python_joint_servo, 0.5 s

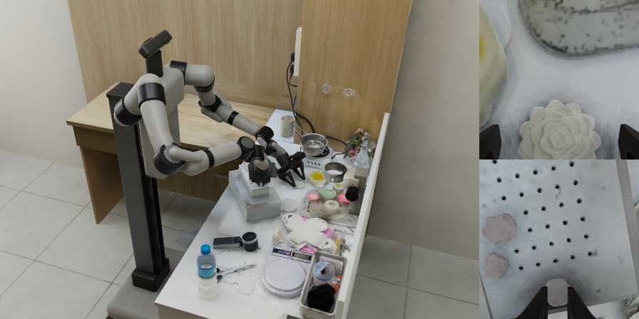R joints -46 36 -62 -108 -10 28 -69, 398 10 159, -14 31 -94, 90 44 1, 11. L joints 8 43 -9 -105 26 28 -11, 488 257 21, 69 -27 -67, -36 -93 1, 66. Camera 863 -1439 1310, -29 77 -56, 93 36 0
right.servo_j([-0.806, 0.636, -1.090, -1.887, -0.183, 0.493, -1.208])
right.gripper.move(0.011)
left.servo_j([0.141, 0.746, -0.157, -1.824, 0.460, 0.494, -0.199])
left.gripper.move(0.066)

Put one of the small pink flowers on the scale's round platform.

right.servo_j([-0.851, 0.659, -1.078, -1.949, -0.143, 0.538, -1.238])
right.gripper.move(0.009)
left.servo_j([0.152, 0.804, -0.120, -1.944, 0.530, 0.577, -0.170])
left.gripper.move(0.062)
